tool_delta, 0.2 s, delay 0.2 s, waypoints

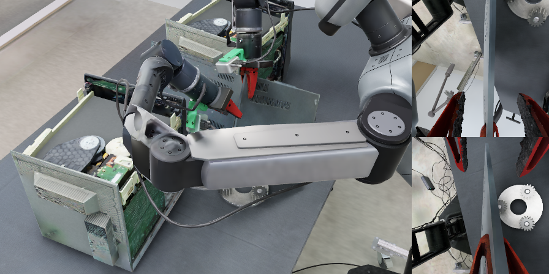R 103 695 906, 1 86 -50, -65 39 66, 4. L 59 710 854, 63 76 18, -65 38 66, 42. Camera 1015, 0 68 73, 100 0 0

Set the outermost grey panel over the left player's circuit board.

R514500486500500501496 L499500514500500501499
